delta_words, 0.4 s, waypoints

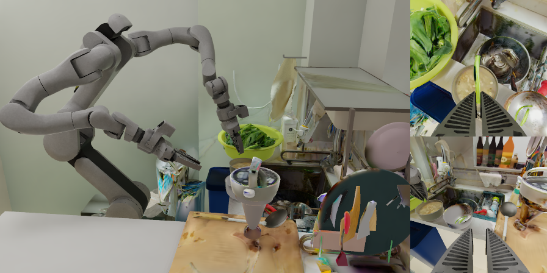R -32 586 1290, 84 53 14, 16 0 -99, 29. L 166 653 1601, 34 94 10, 38 -4 -92, 9. Camera 796, 0 34 94, 100 0 0

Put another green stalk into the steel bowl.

R right 0 open 1 L left 35 down 26 near 144 tipaway 1 cw 26 tipleft 11 close 4
